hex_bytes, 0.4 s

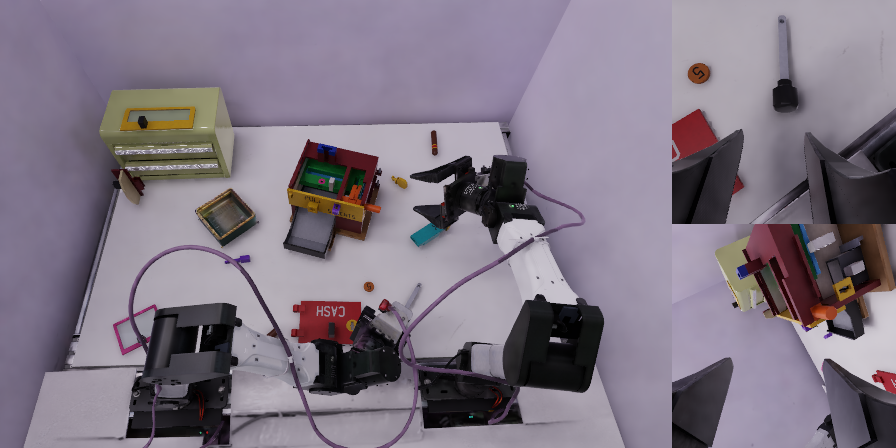R 188 735 518, -60 49 64, 20 86 -47, 75. L 119 891 264, 52 44 73, 81 0 -58, 51. Camera 958, 1 86 51, 100 -1 0

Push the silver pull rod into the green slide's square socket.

8008008008008008002417B581088581A7DF808684
